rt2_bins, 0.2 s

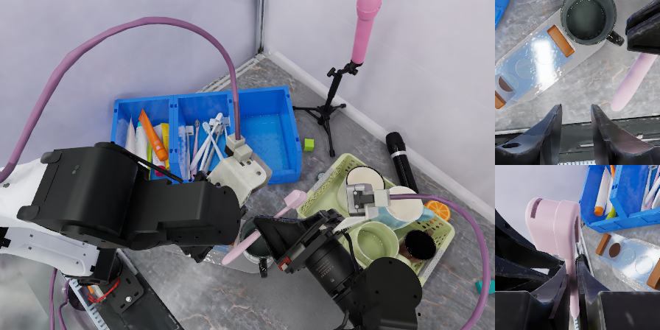R 271 88 295, 14 99 -9, 61 -16 -78, 6. L 208 136 275, 55 -5 -84, -7 -100 1, 23. Camera 145 -3 767, 32 33 -89, 73 -69 0

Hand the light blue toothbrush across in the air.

0 127 128 127 126 119 126 255 141 146 132 124 124 147 185
